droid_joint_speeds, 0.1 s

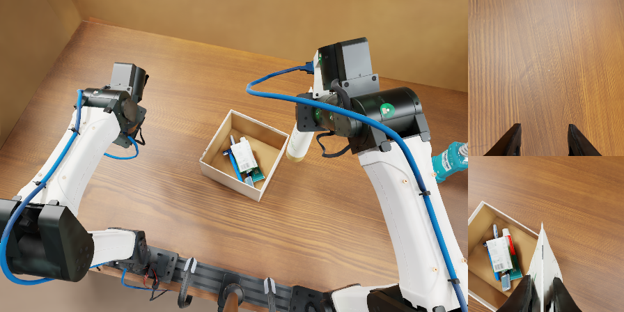R joints 30 90 106 -71 7 9, 341 -81 325, 55 18 -82, 31 -95 0, 15. L joints 7 78 63 -57 -24 -73, 281 351 169, 23 43 -87, 97 -13 19, 34. Camera -19 -14 832, 40 11 -91, 25 -97 0

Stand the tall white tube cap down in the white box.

[0.49, 0.24, 0.29, -0.14, 0.27, 0.40, 1.00, 0.00, 0.00, 0.00, 0.00, 0.00, 0.00, 0.64]
